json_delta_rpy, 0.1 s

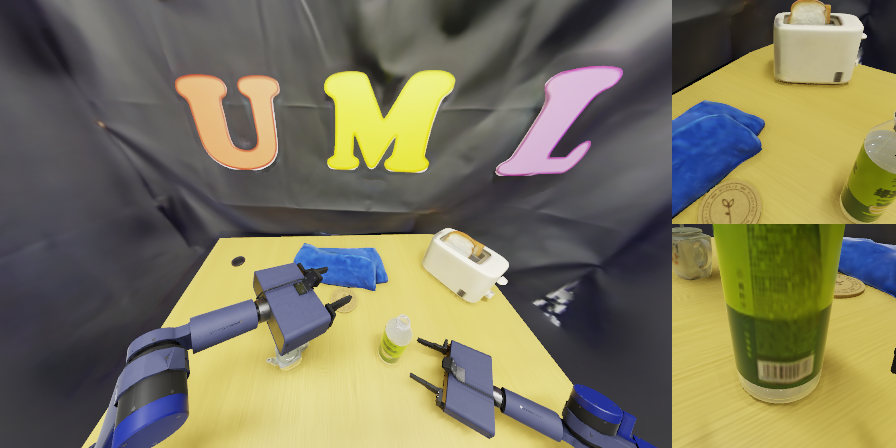R 518 -216 69, 49 85 -18, 87 -50 1, 82. L 596 6 285, 54 -77 -34, -82 -58 0, 82. Base. Camera 359 -1 650, 78 0 -63, 0 -100 0

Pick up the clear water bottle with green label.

{"right": {"position": {"x": 3.4, "y": 4.3, "z": -0.8}}}
